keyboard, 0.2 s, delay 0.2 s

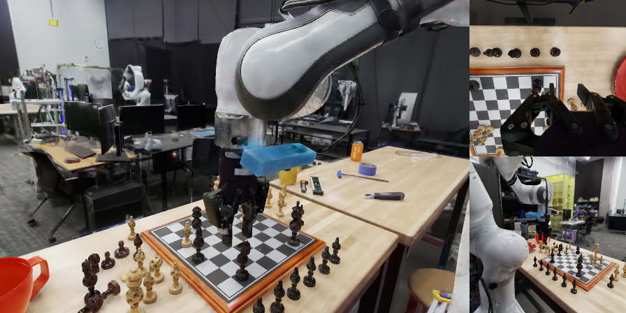R 16 256 413, 2 100 -7, -75 -3 -67, 42. Camera 420, 1 25 97, 100 -4 0

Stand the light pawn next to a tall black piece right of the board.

> a33 f5 w46 i1 j1 x1
